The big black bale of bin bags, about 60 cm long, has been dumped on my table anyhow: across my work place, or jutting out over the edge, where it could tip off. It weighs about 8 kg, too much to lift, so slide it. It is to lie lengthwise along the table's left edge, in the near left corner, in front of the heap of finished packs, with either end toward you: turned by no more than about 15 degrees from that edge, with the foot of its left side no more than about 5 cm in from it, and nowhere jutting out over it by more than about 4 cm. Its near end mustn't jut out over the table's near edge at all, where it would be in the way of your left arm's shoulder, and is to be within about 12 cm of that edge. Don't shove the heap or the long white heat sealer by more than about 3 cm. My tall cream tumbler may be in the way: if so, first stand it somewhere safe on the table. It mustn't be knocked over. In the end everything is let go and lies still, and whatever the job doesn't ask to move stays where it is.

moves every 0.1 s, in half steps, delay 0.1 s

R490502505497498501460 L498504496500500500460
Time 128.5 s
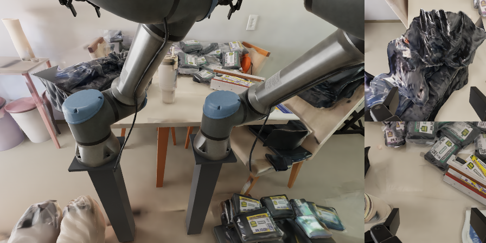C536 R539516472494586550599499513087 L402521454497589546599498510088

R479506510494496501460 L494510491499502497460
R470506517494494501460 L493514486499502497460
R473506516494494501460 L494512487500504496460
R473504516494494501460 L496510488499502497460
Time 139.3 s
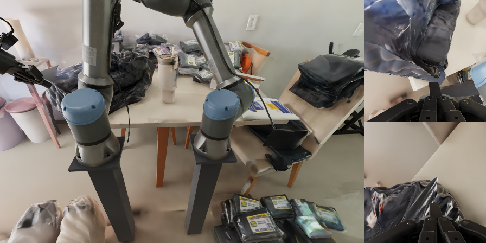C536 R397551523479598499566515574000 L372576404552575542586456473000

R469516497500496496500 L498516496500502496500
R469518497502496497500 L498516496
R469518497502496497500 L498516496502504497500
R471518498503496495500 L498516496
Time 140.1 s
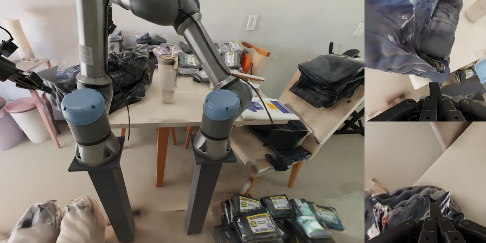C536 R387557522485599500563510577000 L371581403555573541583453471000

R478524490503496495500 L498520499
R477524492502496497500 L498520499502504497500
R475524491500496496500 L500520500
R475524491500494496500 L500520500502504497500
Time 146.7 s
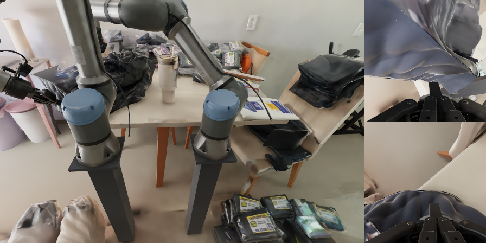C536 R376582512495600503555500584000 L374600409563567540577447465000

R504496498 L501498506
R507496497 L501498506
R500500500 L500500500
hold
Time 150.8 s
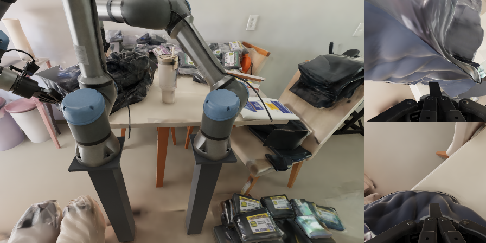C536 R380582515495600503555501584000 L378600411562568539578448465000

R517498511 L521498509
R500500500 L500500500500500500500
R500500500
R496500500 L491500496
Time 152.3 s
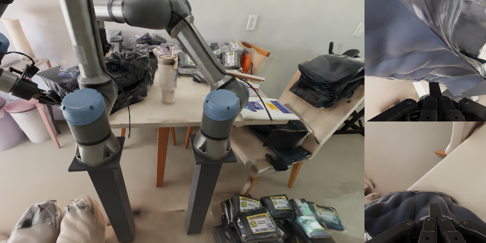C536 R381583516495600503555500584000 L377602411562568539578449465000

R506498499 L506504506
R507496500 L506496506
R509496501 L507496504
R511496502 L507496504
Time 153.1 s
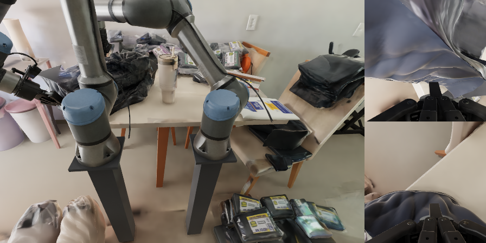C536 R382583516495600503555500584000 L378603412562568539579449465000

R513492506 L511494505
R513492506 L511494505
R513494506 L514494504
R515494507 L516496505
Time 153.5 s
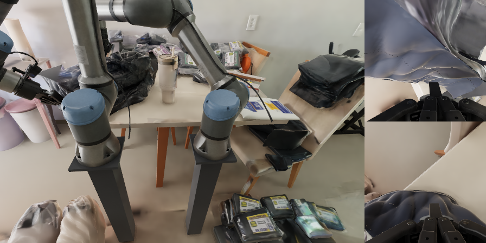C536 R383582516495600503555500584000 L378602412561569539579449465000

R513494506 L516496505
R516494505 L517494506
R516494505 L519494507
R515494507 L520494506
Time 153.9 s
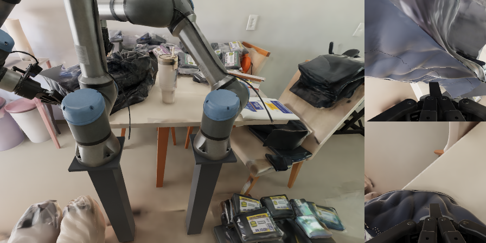C536 R384582517495600503555500584000 L379602412561569539579450466000

R513494506 L520494506
R500500500 L500500500500500500500
R500500500 L500500500
R496500500 L488500492
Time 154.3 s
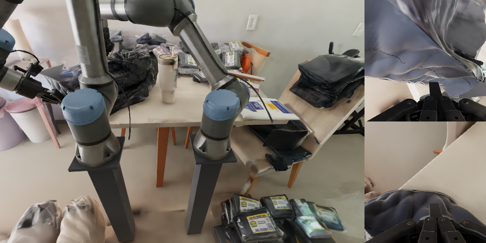C536 R385582517495600503555500584000 L380601412561569539579450466000

L485502493
L485502493
L491504499
hold
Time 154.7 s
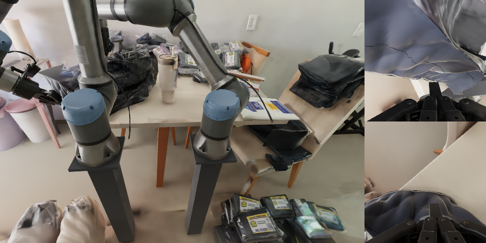C536 R385582517495600503555500584000 L377602411561569539579450466000

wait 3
L506498499496502495500
L509496497492504490500
L518492495486508484500
L520490491484510480500
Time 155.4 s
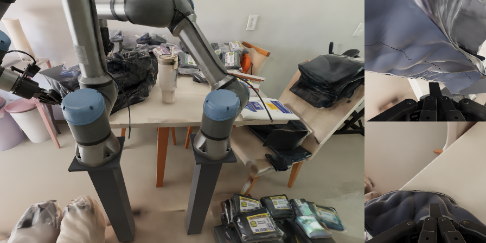C536 R384582517495600503555500584000 L378601411564568536577446466000

L522490492484512478500
L520490491485510479500
L518492495489508484500
L512492496490506489500
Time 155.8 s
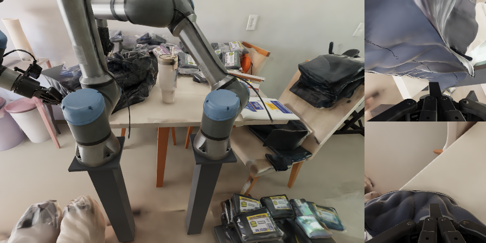C536 R385582517495600503555500584000 L382599409574562525567434467000

R501500498 L509496501494504494500
R504500498 L506498506
R505500496 L506500506
R504498498 L505500508
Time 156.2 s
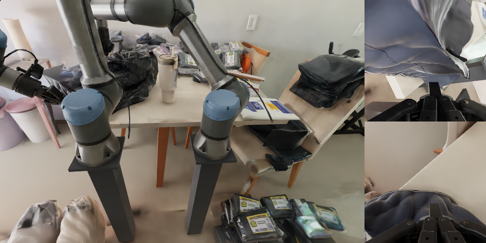C536 R385582517495600503555500584000 L383599409577561521564430468000

R506496499 L505500508
R509496501 L505498508
R511496502 L506498506
R513496506 L506496506
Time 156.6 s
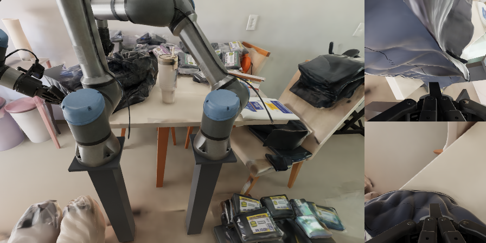C536 R385582517495600503555500584000 L383599410577561521564430468000

R513496506 L506496509
R513496509 L508494510
R515496510 L508494510
R515496510 L508494510
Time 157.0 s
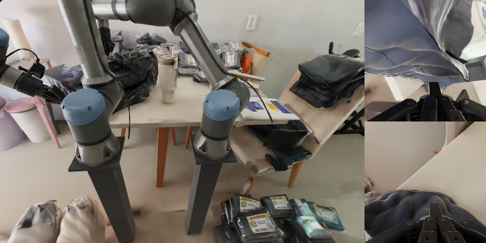C536 R386582518495600503555500584000 L384598410577561521564430468000

R513496509 L508496510
R513498509 L508496510
R513498509 L508498510
R515498510500502500500 L508498510501500498500
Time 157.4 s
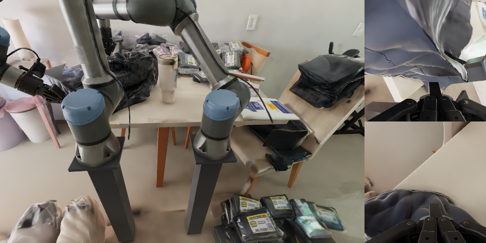C536 R388582519495600503555500584000 L384598411577561521564430468000

R516498508 L508498510
R516496508 L508498510
R515496507 L508498510
R513498509 L508498510
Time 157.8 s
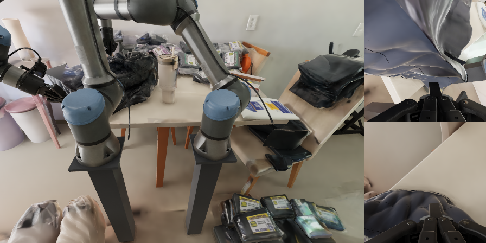C536 R389582520494600503555501583000 L385598411577561520564430468000

R513498509501502498500 L508498510501500498500
R513498509 L508498510
R515498510 L508496510
R515496510 L508496510
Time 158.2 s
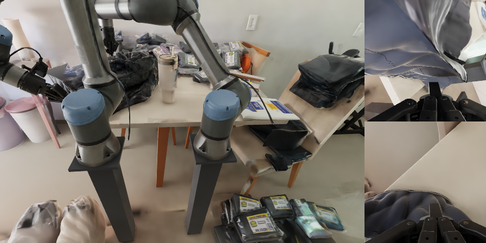C536 R391582522495600503556500583000 L385598412577561520564430467000

R516496508 L508496510503500499500
R515496507500502500500 L508498510
R515498507 L508498510
R513498509 L508498510
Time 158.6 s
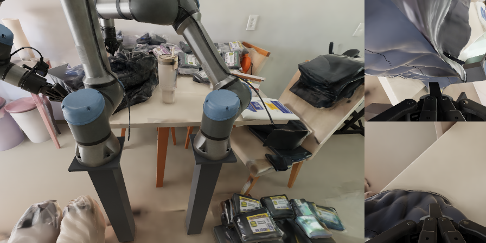C536 R392581523495600503556500583000 L386597413577561520563430466000

R515498510 L508498510501500498500
R515498510 L508498510
R515498510498502499500 L508498510
R515496507 L508498510
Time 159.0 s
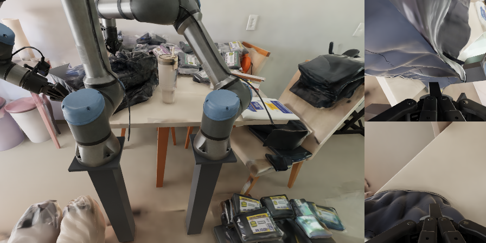C536 R394581524494600503556501583000 L386597413577561519563430466000

R515496507 L508498510
R513498509 L508498510501500498500
R515498510 L508498510
R515498510501502498500 L511496509
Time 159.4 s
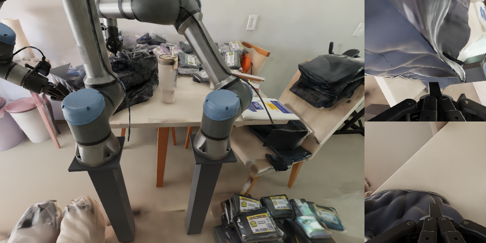C536 R396581525494600502557501582000 L387597414577560519563430466000

R513498509 L509496508
R516498508 L509496508501500498500
R516498508 L508498510
R515498507 L508498510
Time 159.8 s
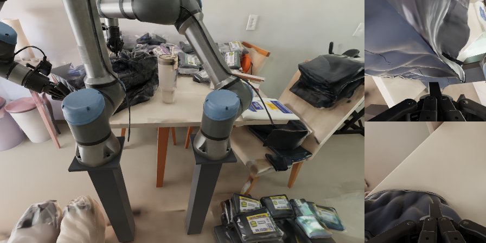C536 R397581527495600503557501582000 L388597415578560519563430466000

R511498505 L506498509
R511498505 L506498509
R511498505 L506498509
R513498506500502500500 L506498509
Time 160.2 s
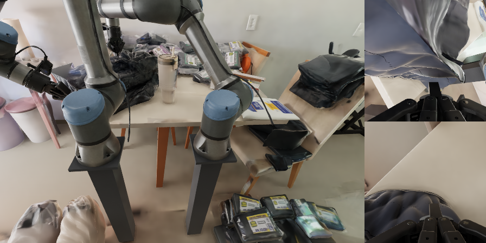C536 R398581527495600503557501582000 L388597415578560518562430465000

R511498505 L507498507500500500500
R513498506 L507498507
R511498505 L507498507
R509498504 L507498507
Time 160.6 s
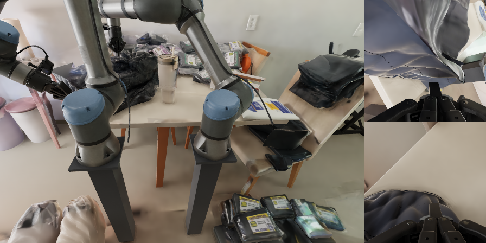C536 R399581528494600503558501582000 L388597416577561518563430465000

R509498504 L507498507
R511498505 L507498507
R511498505 L507498507
R511498505 L507498507
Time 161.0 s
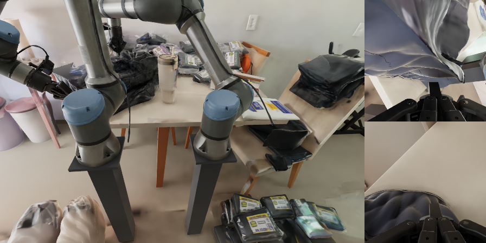C536 R400581529494600503558501582000 L389597416577561517563430465000

R511498505 L507498507
R511498505501502498500 L507498507
R511498505 L507498507501500498500
R511498505 L507498507
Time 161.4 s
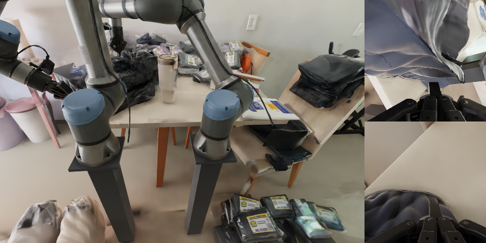C536 R401581529494600503558501581000 L389597416577561517563430465000

R508498503 L507498507
R506498502 L506498506
R506498502 L506498506
R506498502 L506498506
R506498502 L506498506
R504498500 L506498506
R504498500 L504498505
R504498500 L504498505
R501490506 L500498504
R495480511 L493498503503500499500
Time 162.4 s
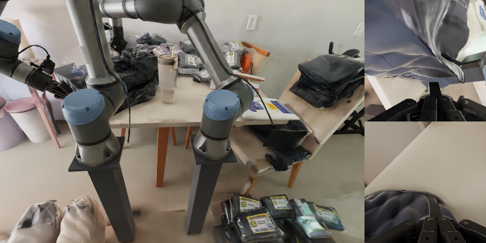C536 R401581530495600503558500581000 L389597416578561517562430465000

R492472516 L487498501
R489478514 L486500500
R503480514499496502500 L480500501499504502500
R512482515498494503500 L475498505500508504500
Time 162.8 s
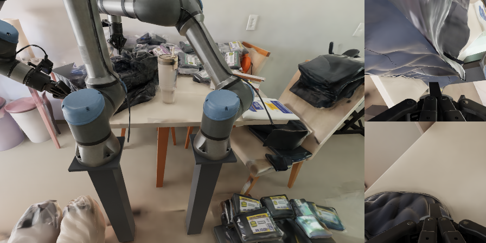C536 R400576532495600503558500581000 L387596416578561517562430464000

R520480517497492505500 L469496508498512506500
R520476517500492504500 L469498508500510507500
R520478517500492504500 L467498507500510507500
R517482514501492503500 L472500506500508507500
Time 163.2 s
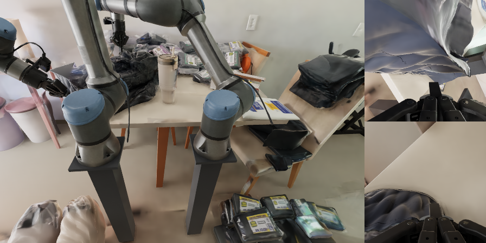C536 R403574535493600502554503584000 L382596418576563513563433461000

R521484511500494504500 L474498507500508504500
R528490508500492504500 L478498508500510504500
R532490509500492504500 L475496510500510504500
R532492509500492504500 L476496508498512506500
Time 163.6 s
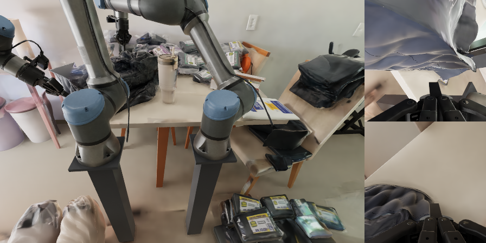C536 R407572537490600501550504586000 L377596419575566508563435457000

R531492508500492504500 L473498509498510506500
R532494509500492504500 L475498510500510504500
R531492508500492504500 L475498510500510504500
R526494507500494504500 L478498508500508504500
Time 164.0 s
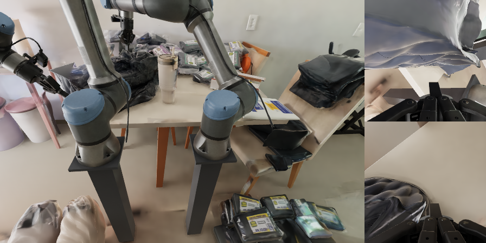C536 R413571539488599500546506589000 L372595421573569503562437454000

R526492507500494504500 L480498506500508504500
R526494507500492504500 L477498506500510504500
R532492509500492504500 L474496507500512504500
R531494508500492504500 L474496507500512504500
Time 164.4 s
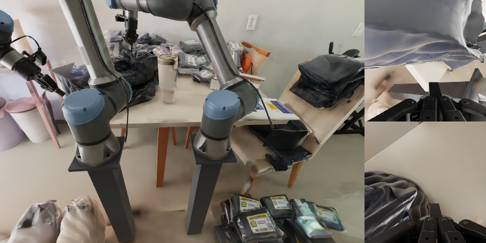C536 R418570540485599498542508591000 L368595422571571499561438450000

R532494509500492504500 L474496507501510503500
R531494508500492504500 L474496507501510503500
R533492507500492504500 L474496507500510504500
R527492506501494503500 L478496505500510504500
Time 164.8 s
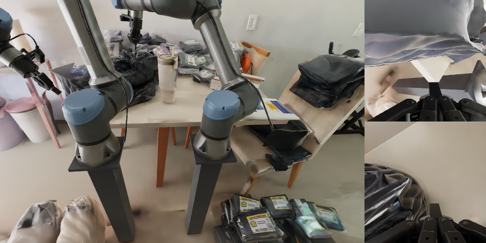C536 R424570542483598497537509593000 L363594423569572495559440447000

R527494506500494504500 L478498505500510504500
R528494504501492506500 L477498506501510503500
R534494506501492506500 L474498507501510503500
R533492504501492506500 L474496507499510502500
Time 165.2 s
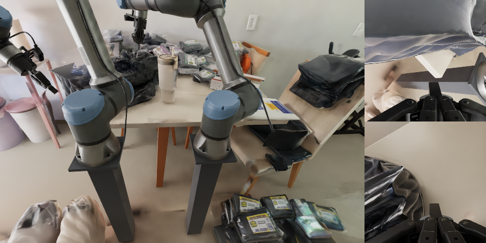C536 R429569543480598496532510594000 L359593424566574490557441443000

R532492506500492504500 L474496507498512503500
R533492504500492504500 L476496508498512503500
R533492504500492504500 L476498508500512504500
R529494502501494503500 L480498506501508503500
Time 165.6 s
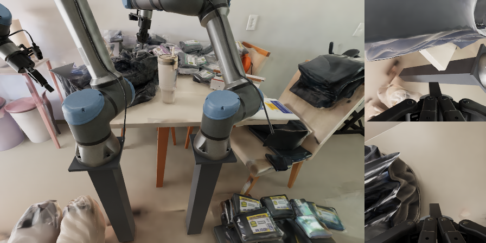C536 R435569544478597495527511596000 L354593425564576485555442440000

R528494501500494504500 L478498508499510502500
R529494500502492504500 L477498509499510502500
R533494500501492506500 L478500512498512503500
R533494500501492506500 L479500510498510503500
